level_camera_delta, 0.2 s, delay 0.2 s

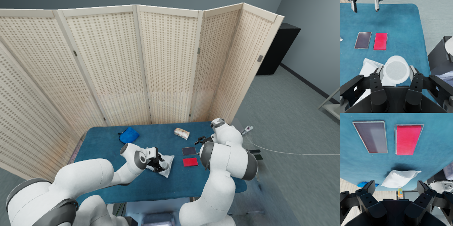R 226 985 567, -77 63 -10, 11 -2 -99, 85. L -38 937 411, 64 76 6, 10 -1 -100, 50. Camera 1144, 1 71 70, 100 -1 0

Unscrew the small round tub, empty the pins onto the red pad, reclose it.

R478458451501503517501 L540502533502500481460
